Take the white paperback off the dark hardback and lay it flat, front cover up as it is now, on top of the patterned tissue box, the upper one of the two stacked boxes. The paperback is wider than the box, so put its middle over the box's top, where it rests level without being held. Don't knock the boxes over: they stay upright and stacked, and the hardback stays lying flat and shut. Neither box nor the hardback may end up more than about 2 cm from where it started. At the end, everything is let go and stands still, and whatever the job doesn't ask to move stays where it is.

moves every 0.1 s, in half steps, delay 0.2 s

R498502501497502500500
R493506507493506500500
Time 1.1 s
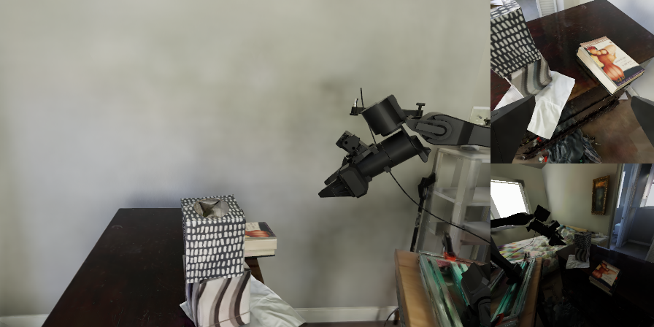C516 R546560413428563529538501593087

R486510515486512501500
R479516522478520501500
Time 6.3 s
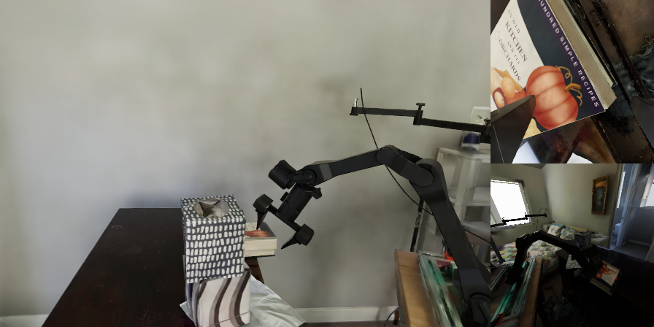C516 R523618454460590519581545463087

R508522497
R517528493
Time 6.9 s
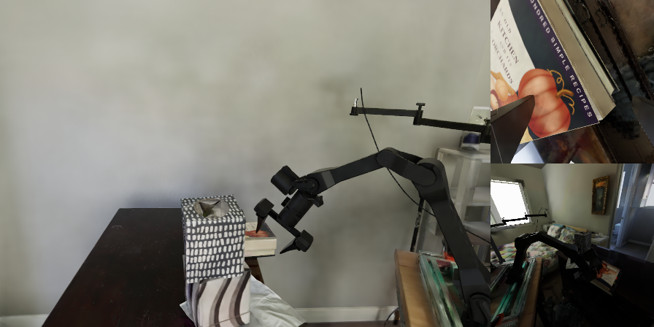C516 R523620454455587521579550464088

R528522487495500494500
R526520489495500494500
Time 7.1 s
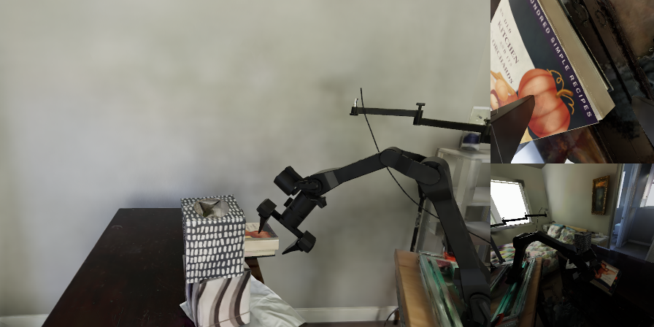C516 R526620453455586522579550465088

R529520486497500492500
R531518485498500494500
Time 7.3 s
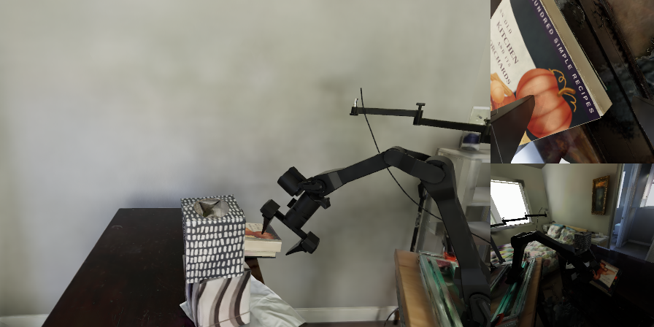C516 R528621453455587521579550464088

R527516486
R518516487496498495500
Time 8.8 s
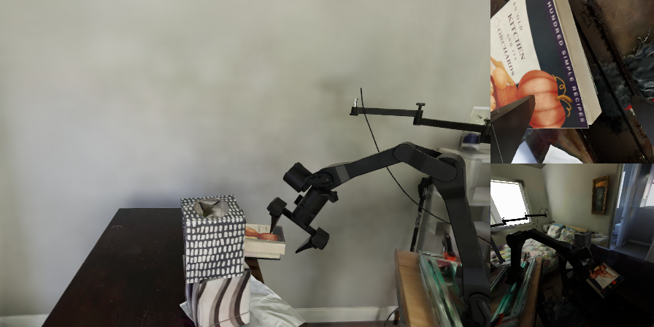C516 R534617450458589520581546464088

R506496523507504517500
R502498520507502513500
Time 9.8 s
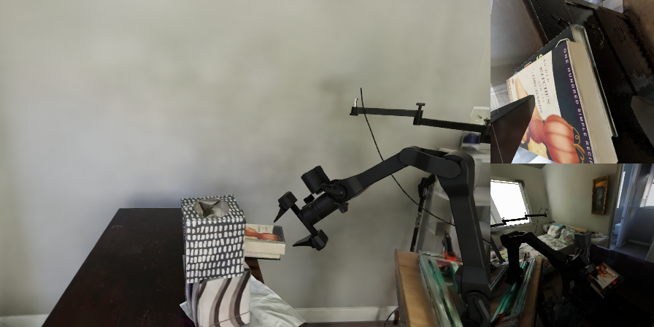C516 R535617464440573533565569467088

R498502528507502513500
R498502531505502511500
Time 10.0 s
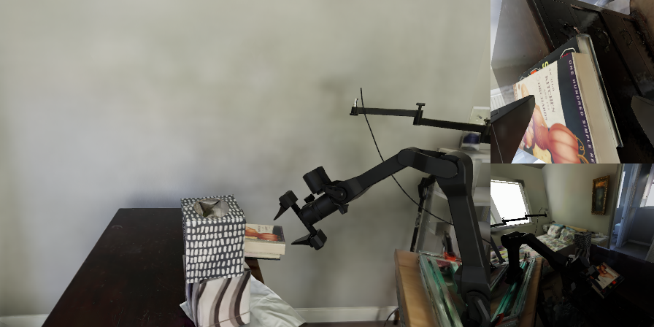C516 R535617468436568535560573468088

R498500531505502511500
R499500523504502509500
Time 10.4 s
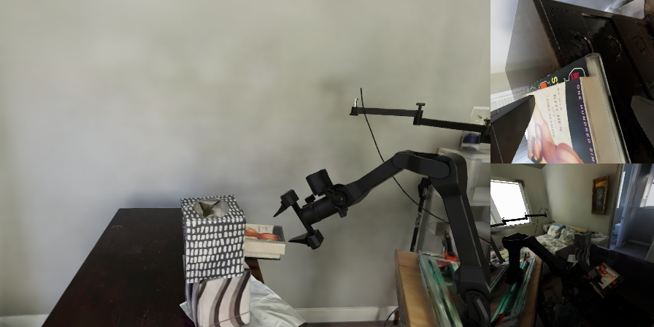C516 R535618474432562539555578470088

R497500530508504519500
R497500530510504520500
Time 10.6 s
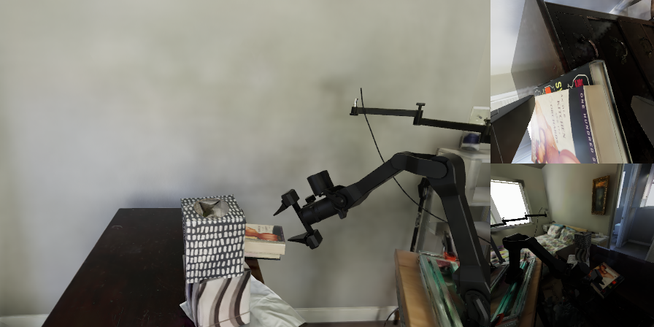C516 R534618475430559540551581471088

R489500525505502511500
R482502520
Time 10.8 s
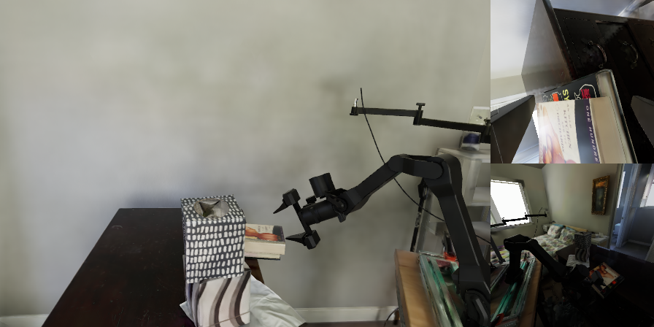C516 R534618479427552543545585473088

R479498515
R481500514
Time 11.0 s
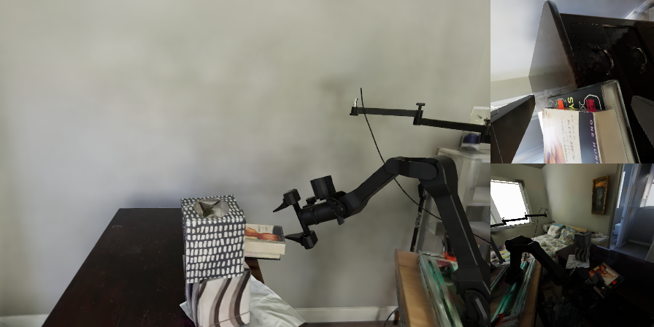C516 R532618481426551544544586473088

R478500511
R478500511
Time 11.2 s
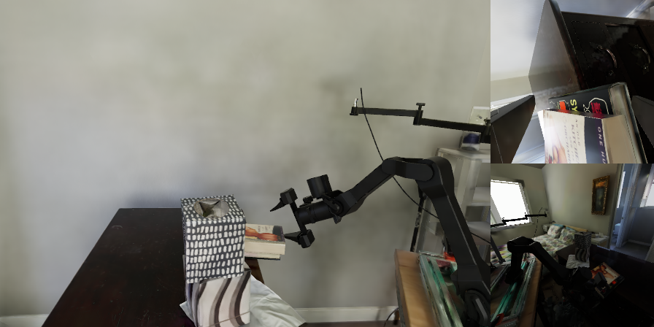C516 R530618482426551544544586473088

R484500509
R485500506
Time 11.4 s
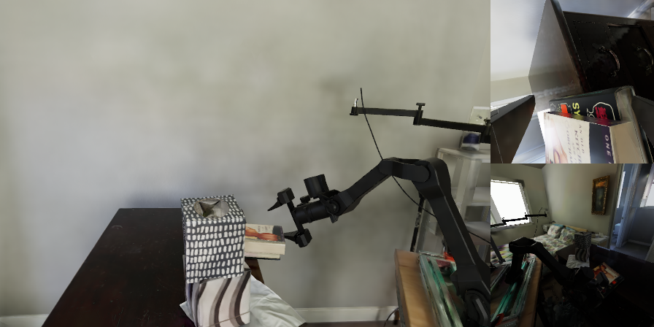C516 R528618483426551544544586474088

R485500506
R485500506
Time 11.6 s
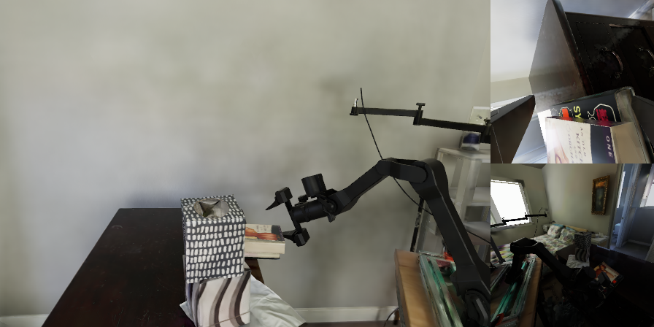C516 R527618484426551544544586474088

R485500503
R488500504
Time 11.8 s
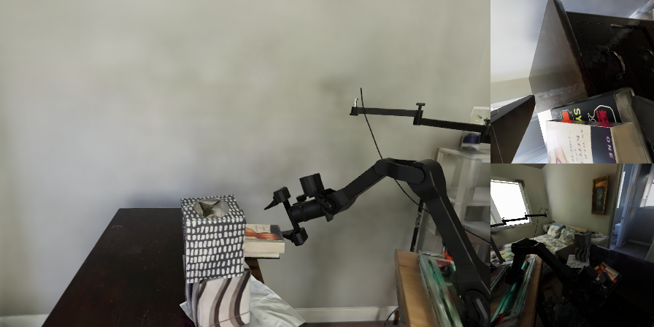C516 R526618485426551544544586474088

R491500501
R491502501
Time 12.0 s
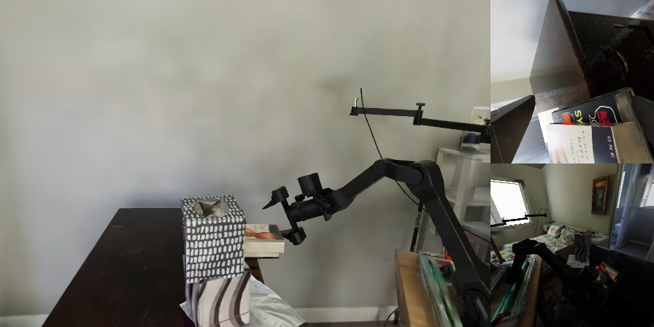C516 R524618485426551544544586474088

R490500503
R490502503
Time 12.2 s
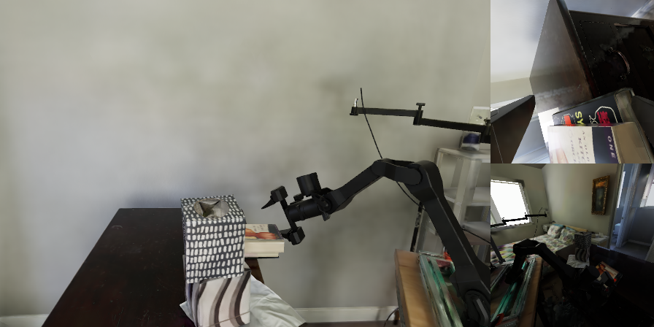C516 R524618486426551544544586474088

R490502503
R490500500
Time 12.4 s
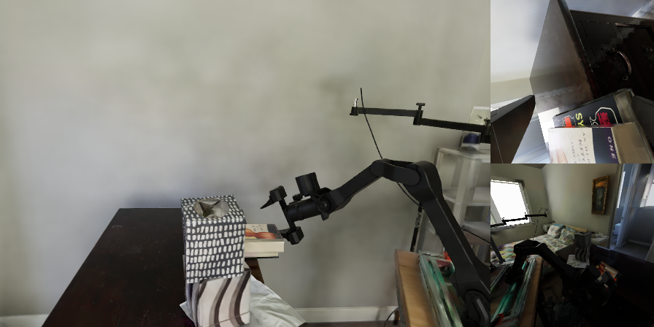C516 R523618486426551544544586474088

R490500500
R491502501
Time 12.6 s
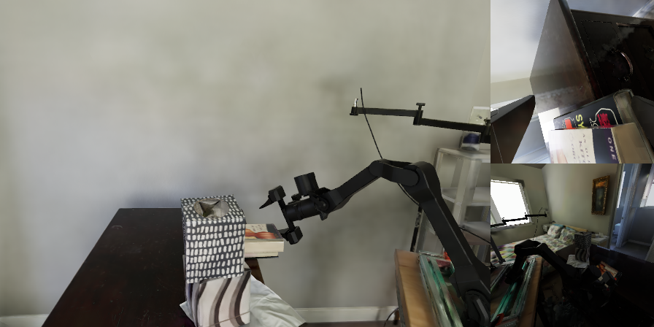C516 R522618486427551544544586474088

R493500500
R493502500
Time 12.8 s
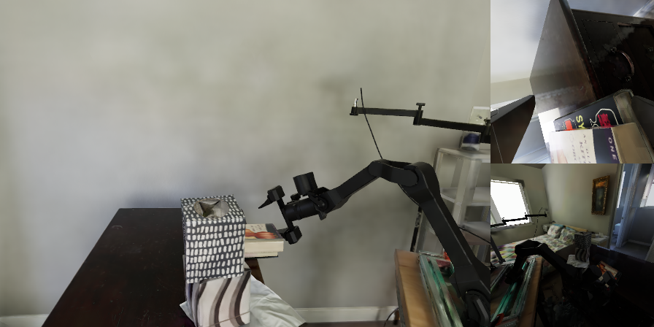C516 R521618487426551544544586474088

R491502501
R490500503
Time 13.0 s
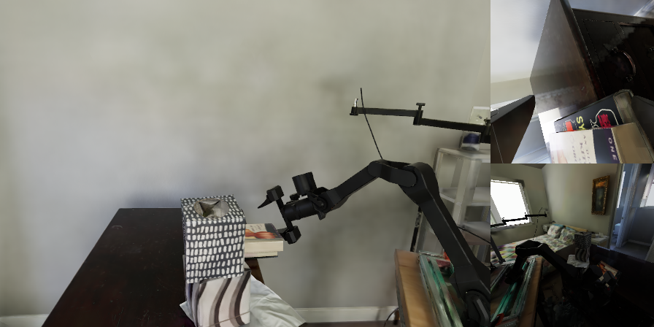C516 R521618487427551544544586474088

R490502503
R493500500
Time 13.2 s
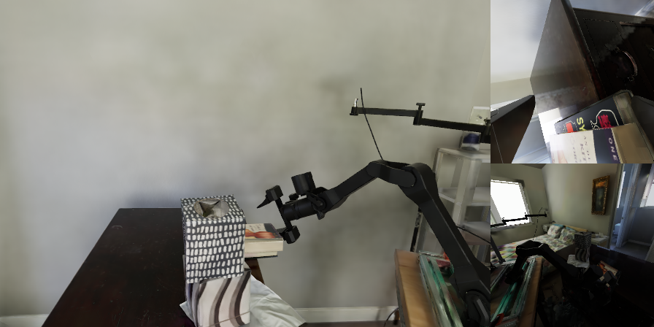C516 R520618487426551544544586474088

hold
hold
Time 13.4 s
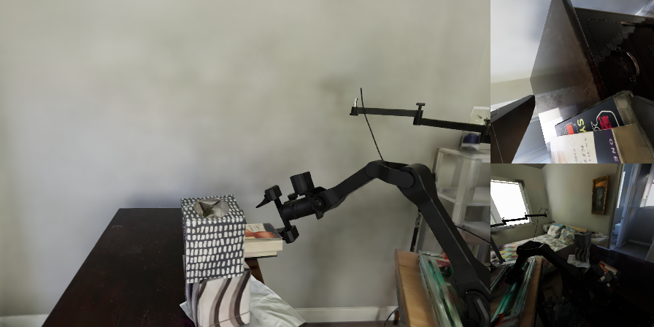C516 R519618488427551544544586474087

hold
hold
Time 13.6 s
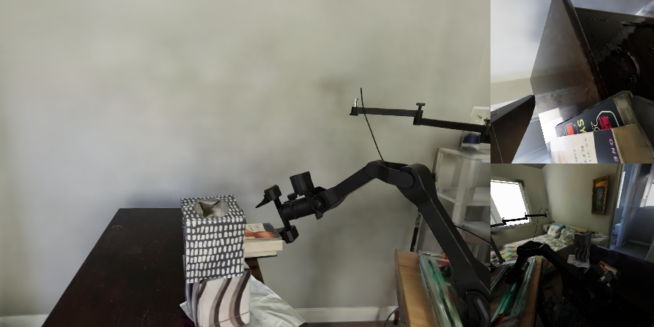C516 R519618488426551544544586474087

hold
R506498505
R517496513
R521496519
R516474518
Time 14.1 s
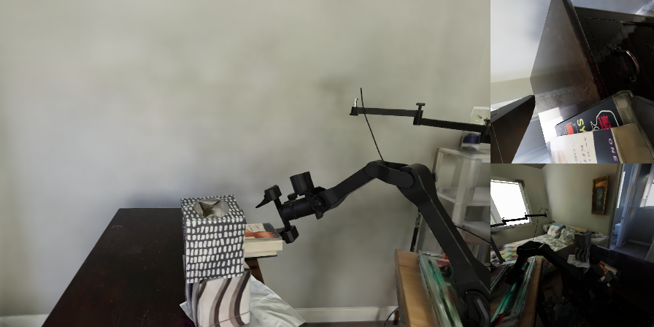C516 R520618488426552543544586473087

R505452511
R492456506
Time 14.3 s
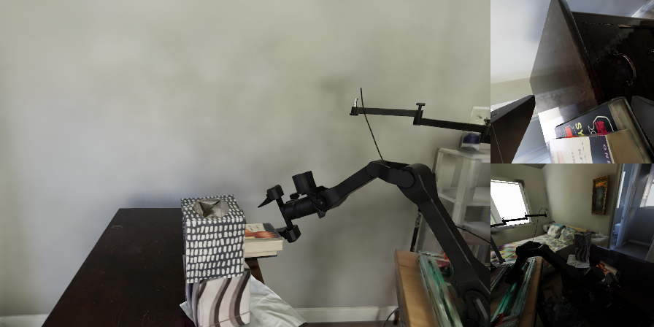C516 R522617490426552544544585472087

R486474508
R485490493
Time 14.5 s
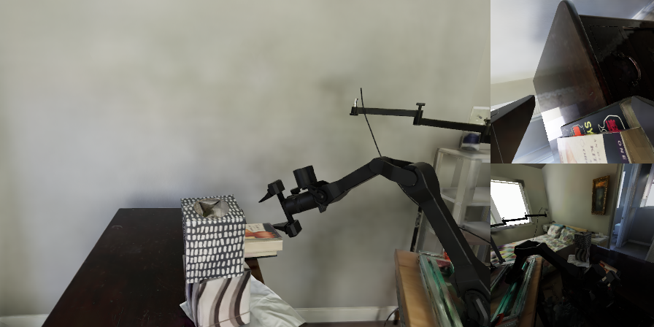C516 R521612490426551543544586473087

R490498483
R493502480
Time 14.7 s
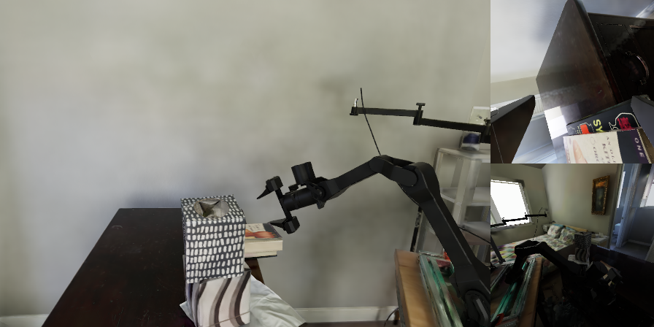C516 R519611490426551543544586473087

R498500480
R500502473
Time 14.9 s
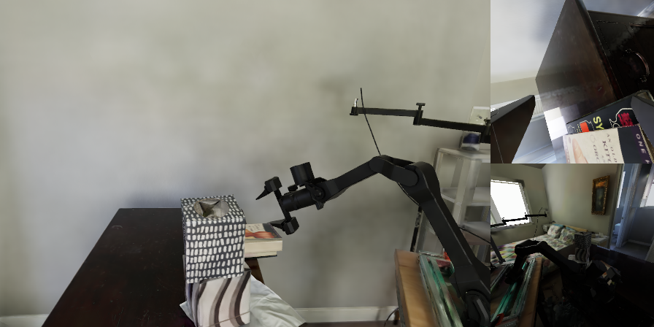C516 R519611488426551544544586474087

R501500477
R499500486
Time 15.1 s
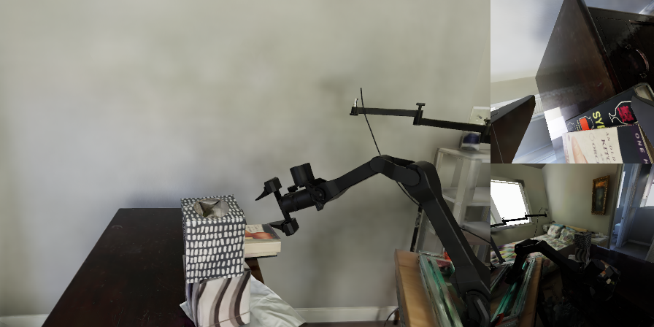C516 R519611485426551544544586474087

R500498490
R512500489
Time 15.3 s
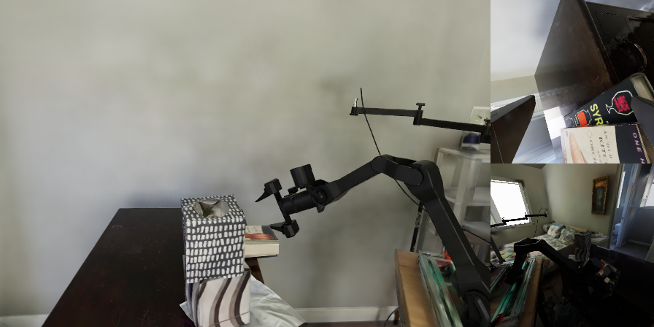C516 R519611483426552544544586474087

R520500483
R527502486
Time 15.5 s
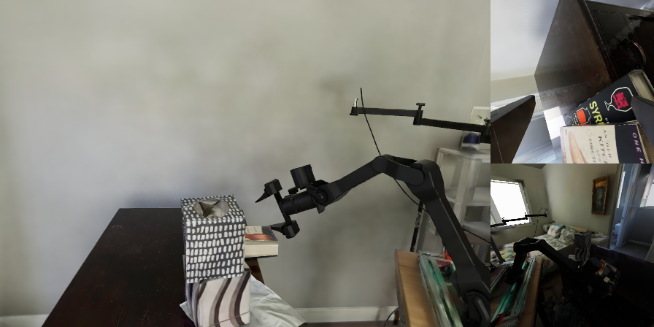C516 R519611482426552544544586474087

R528500487
R528500487
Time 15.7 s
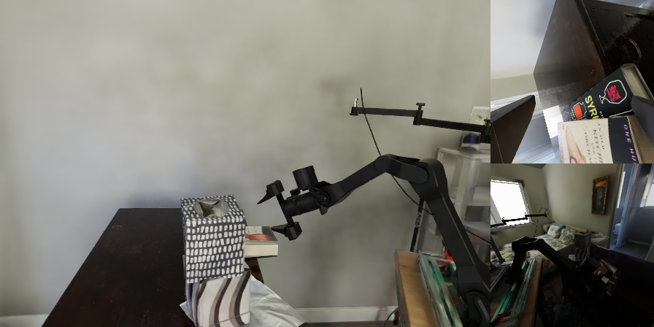C516 R522612480426552543544586473087

R517500493
R513502491
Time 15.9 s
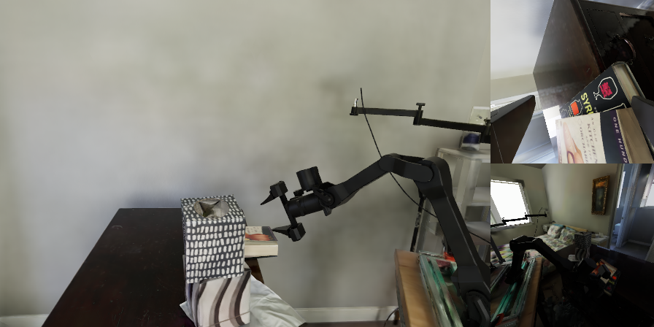C516 R524612479426552543544586473087

R513504483
R514506475
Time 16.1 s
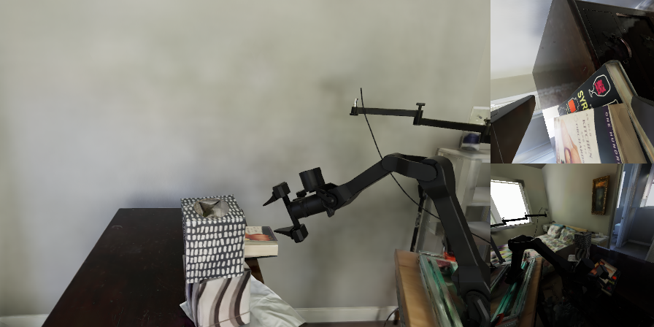C516 R525612478426552543544586473087

R514506475
R516504478
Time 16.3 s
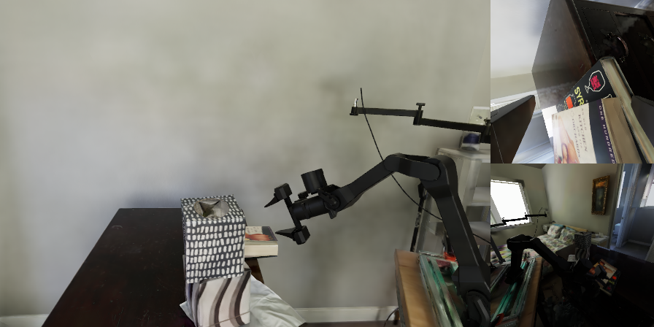C516 R527613474426552543544586473087

R516506478
R516506478500498500500
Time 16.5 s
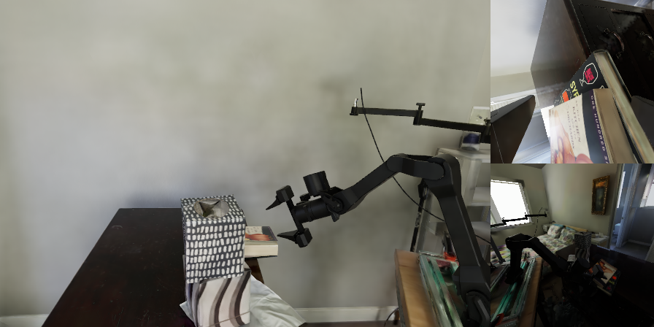C516 R528614472426551543544586474087

R511504485
R506504484
